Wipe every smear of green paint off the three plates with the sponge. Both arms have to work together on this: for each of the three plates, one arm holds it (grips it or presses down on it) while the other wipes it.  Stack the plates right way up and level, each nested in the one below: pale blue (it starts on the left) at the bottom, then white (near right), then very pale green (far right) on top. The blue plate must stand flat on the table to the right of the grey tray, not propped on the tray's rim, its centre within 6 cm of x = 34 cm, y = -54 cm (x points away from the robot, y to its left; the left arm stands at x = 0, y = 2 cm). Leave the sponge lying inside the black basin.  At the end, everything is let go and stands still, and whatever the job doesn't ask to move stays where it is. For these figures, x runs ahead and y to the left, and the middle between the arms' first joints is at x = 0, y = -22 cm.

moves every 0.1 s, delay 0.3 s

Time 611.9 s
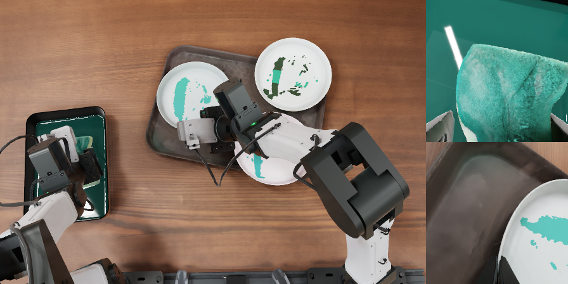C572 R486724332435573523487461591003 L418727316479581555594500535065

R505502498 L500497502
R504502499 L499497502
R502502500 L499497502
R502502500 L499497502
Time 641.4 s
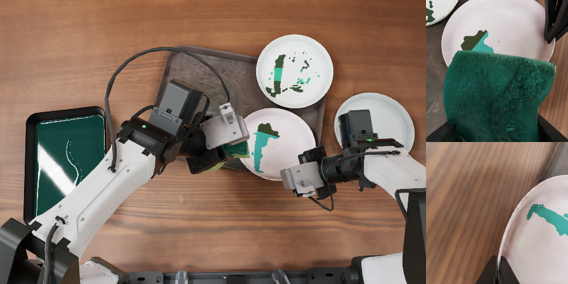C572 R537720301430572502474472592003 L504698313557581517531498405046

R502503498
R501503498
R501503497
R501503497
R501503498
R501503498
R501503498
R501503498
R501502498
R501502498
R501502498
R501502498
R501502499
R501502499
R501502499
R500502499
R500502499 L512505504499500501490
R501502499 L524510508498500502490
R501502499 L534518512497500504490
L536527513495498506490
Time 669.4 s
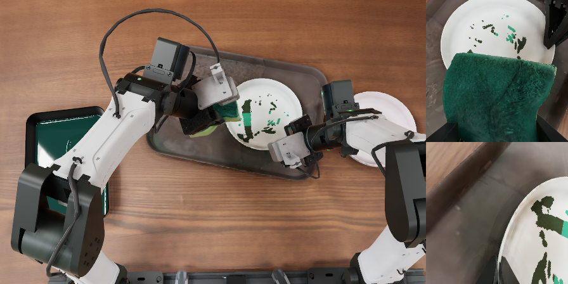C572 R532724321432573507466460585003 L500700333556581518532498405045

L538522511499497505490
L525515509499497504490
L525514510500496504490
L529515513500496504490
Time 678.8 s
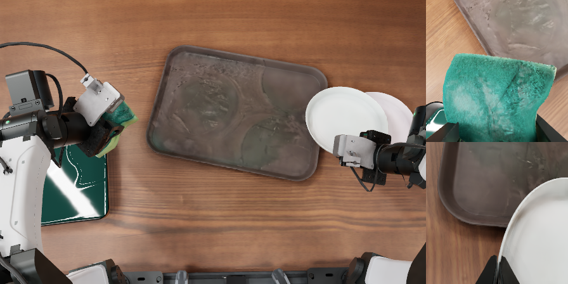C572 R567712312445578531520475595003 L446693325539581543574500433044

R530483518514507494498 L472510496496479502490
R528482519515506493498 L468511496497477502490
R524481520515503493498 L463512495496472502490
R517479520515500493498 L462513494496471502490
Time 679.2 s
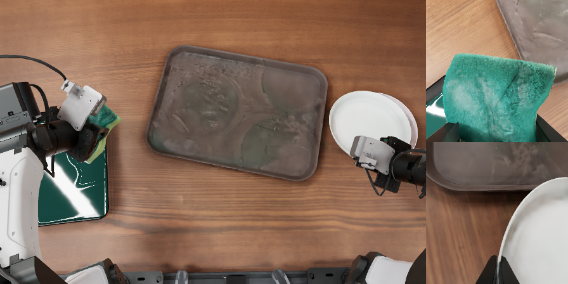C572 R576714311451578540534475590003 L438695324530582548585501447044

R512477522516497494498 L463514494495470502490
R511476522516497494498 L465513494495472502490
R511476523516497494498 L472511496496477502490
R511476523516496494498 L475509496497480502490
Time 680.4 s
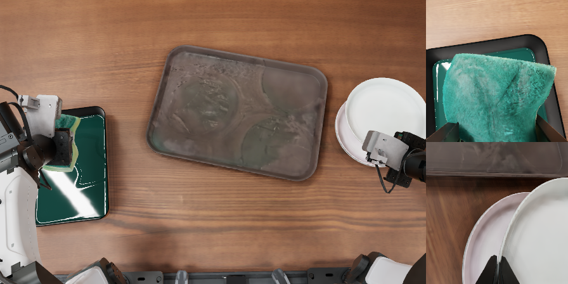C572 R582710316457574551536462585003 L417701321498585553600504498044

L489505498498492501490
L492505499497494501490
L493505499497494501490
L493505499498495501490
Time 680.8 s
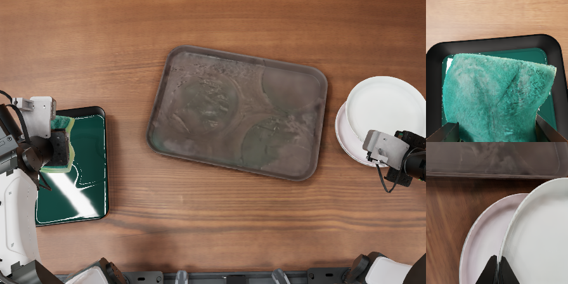C572 R582709316457574552536461585003 L414702321494584553600504505044

L493505500498495501490
L495504500498496501490
L497505500498498500490
L498504500
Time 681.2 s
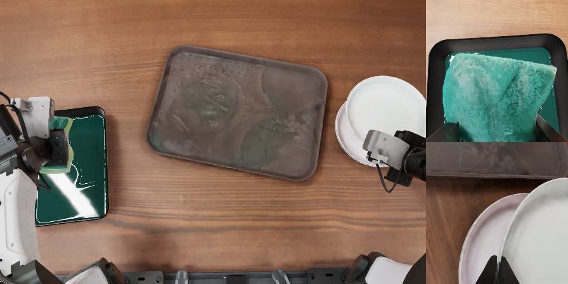C572 R582709316457574552536461585003 L413702320492585553600505507044

hold
hold
hold
hold
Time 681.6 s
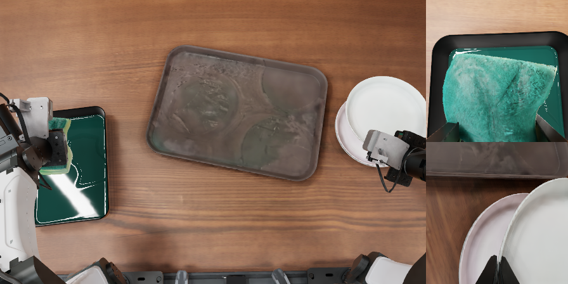C572 R582709316457574552536461585003 L413703320490586551599505510044

R497507492499499501498 L500509501500500501490
R493514485498498502498 L500520500
R492520484498498502498 L502533497
R489525484497498503498 L503539494496500500490
R489525486497498504498 L503537494497500500490
R490522488497499504498 L503532494
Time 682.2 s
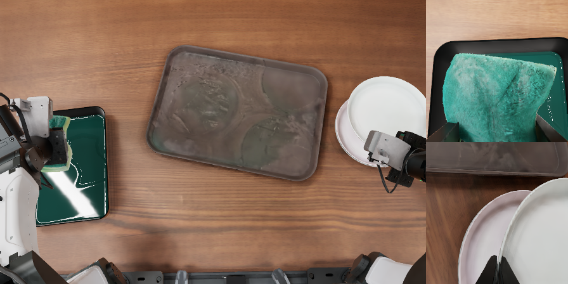C572 R583710316458574552536460585003 L412706322489584553599507510044

R490519488497499504498 L504527495
R490514489497499504498 L504523495
R490511489497499504498 L503519496
R490508490498499503498 L503516496
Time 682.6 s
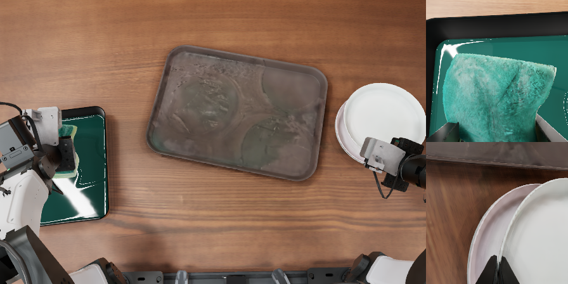C572 R583716315458574552535460585003 L411717321488584552599508511044

R490508490498499503498 L503514496
R490507489498499503498 L503510496
R490507489498499504498 L503510497
R492505492498499503498 L503510498
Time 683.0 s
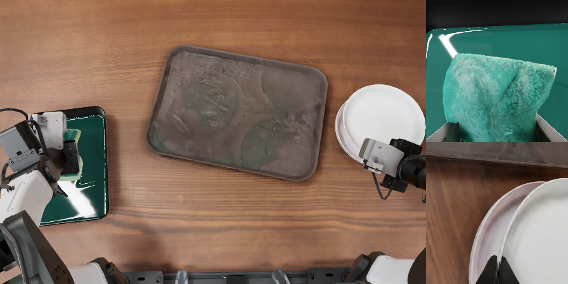C572 R583717314457574552535461585003 L412722321488585552599507511044

R495502496 L503512497
R497501497 L504511496
R498501498 L504508496
R499500499 L503505497
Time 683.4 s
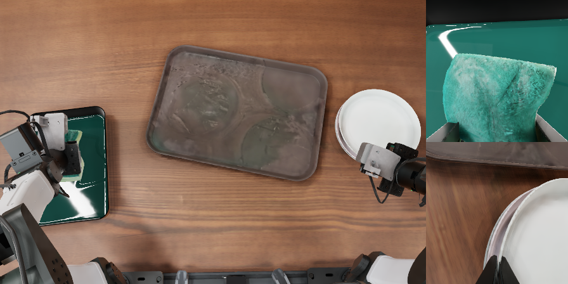C572 R581718312455574550535463586003 L411724321488585552599507511044

R499500500 L503503497
L503503497
L503503497
L502503497
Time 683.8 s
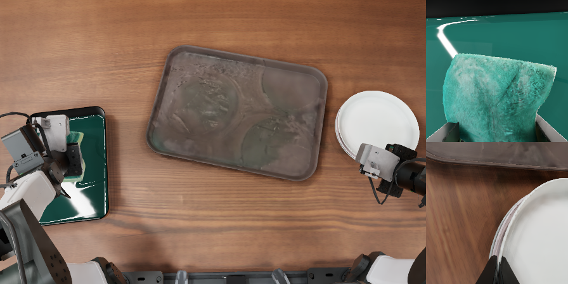C572 R580719312455574550535464586003 L412726321488585552599507511044

L501502498
hold
hold
R501500500500500500529 L501501499499500500536
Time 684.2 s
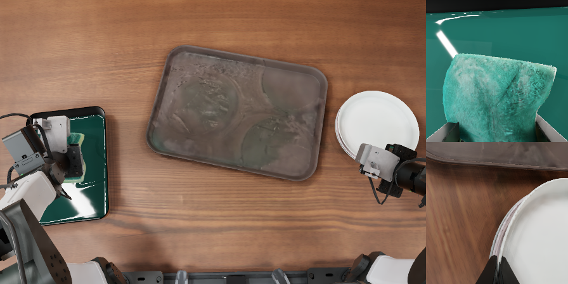C572 R580719312455574550535464586003 L412726320488585551599507511044

R501500500500501500529 L501501499499500500536
R500500500500500500518 L500500500500500500523
L501500500
hold
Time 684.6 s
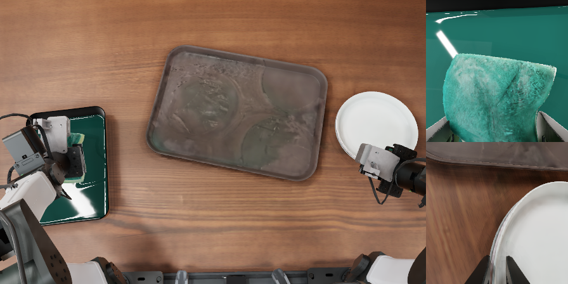C572 R580719312454574550535464586021 L412727320488585551599507511067

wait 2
R501490500 L499488503
R501480500 L498476505
R503463504 L497458506
R508449511505500496500 L493440510506500503500
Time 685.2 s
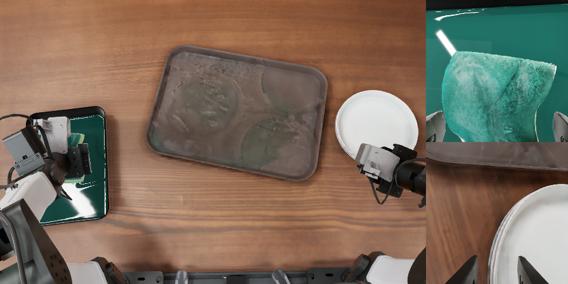C572 R580719312454574549535464586031 L412727319489586550599506511079

R507440508506500495507 L494433506507500504500
R503437501506500495507 L495433501507500504500
R499441492506500495516 L496441499507500504500
R496445486506500495513 L495447501507500504500
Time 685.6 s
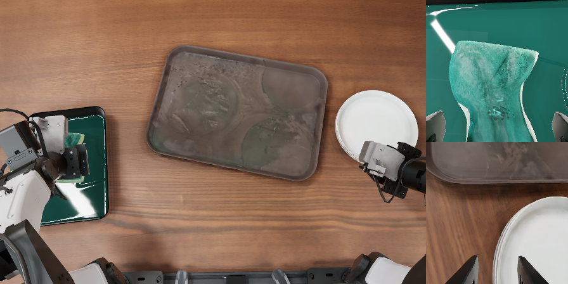C572 R578709309452574546536469588032 L414719316492589545599504510079

R499461490505501496513 L495463503506501503500
R502474497506500496507 L494475506506501503500
R504483501504500497500 L494483506505501503500
R503485500503500498500 L495485505504501502500
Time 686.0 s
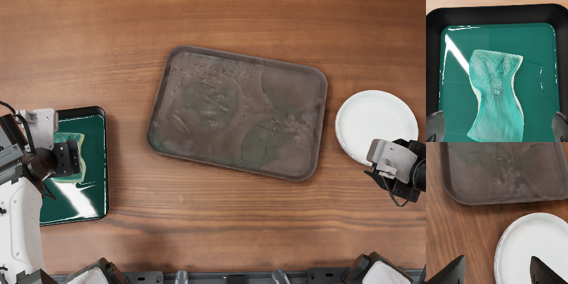C572 R575692304453575547536468588051 L415704314491588547599505510079

R503483501504500497500 L495485505504501502500
R503483501504501497500 L495485505504500502500
R504486502504501497500 L497486505504501502500
R505488504503501497500 L499490503503501501500
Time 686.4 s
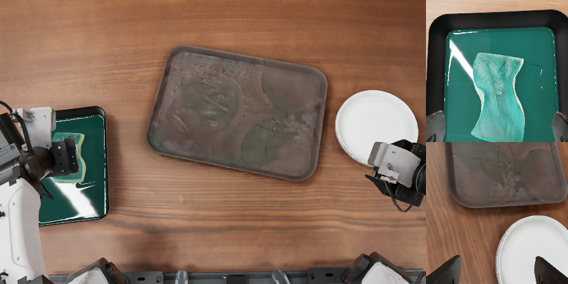C572 R575689302453574548536467587056 L414703314490587548599506510079

R505490504503500498500 L500495502
R505490504503500498500
R505491504503500498500
R505491505503501498500
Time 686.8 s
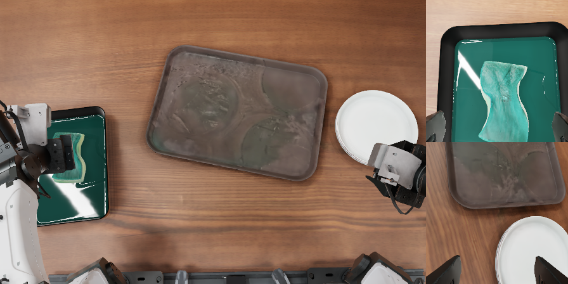C572 R574687301454574548535465587056 L413699315488586550599508510079

R504493504
R502496502
R501497501
hold
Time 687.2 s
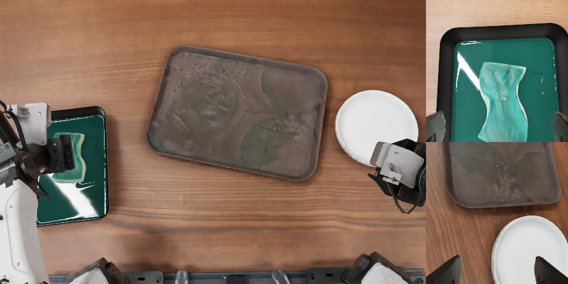C572 R575686302454574550535464586056 L413699315489585551599507510079

hold
hold
hold
hold
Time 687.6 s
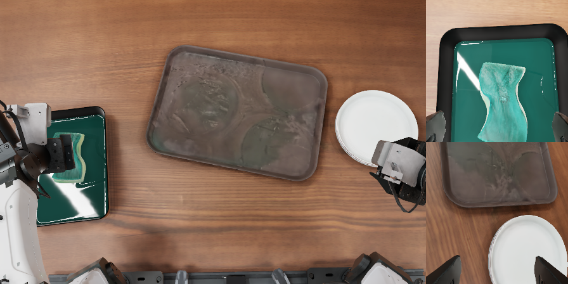C572 R576685302455574550535463586056 L413699315489585551599507510079

hold
hold
hold
hold
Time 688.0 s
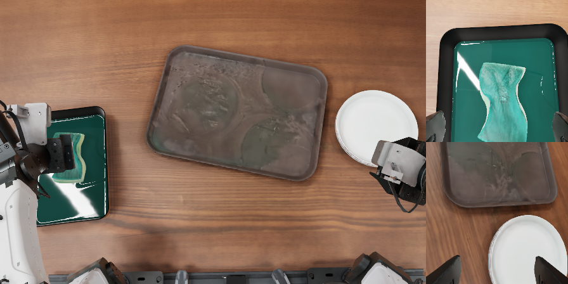C572 R576685302455574550535463586056 L413699315489585551599507510079

hold
hold
hold
hold
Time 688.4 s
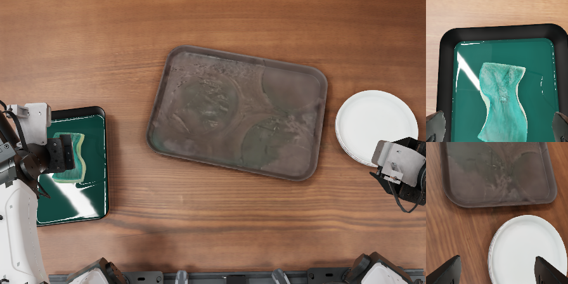C572 R576685302455574551535462586056 L413699315489585551599507510079

hold
hold
hold
hold
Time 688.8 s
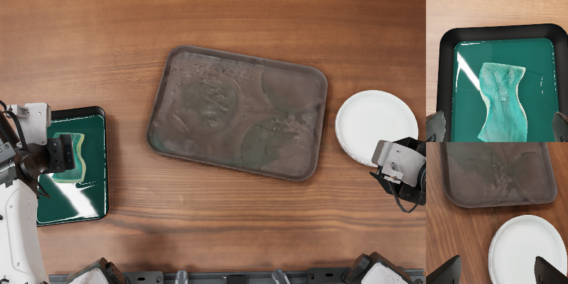C572 R576685302455574551535463586056 L413699315489585551599507510079

done
